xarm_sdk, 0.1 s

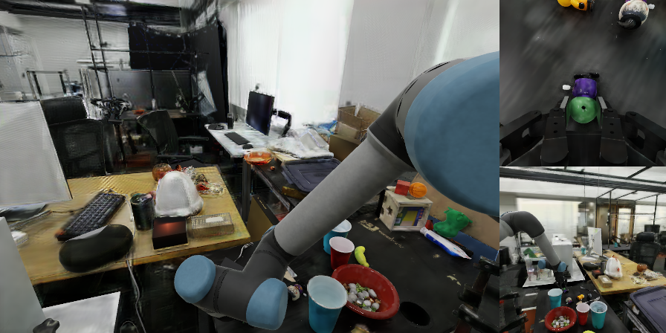R 581 301 24, 11 -49 -87, -97 -24 1, 31. Camera 236 582 619, 71 -60 -37, -64 -76 2
arm.set_servo_cartesian([581.4, 301.5, 23.6, 179.6, -29.9, -75.9])
arm.set_gripper_position(305)

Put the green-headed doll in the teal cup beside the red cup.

arm.set_servo_cartesian([580.0, 303.7, 33.2, 179.5, -29.9, -75.8])
arm.set_gripper_position(2)
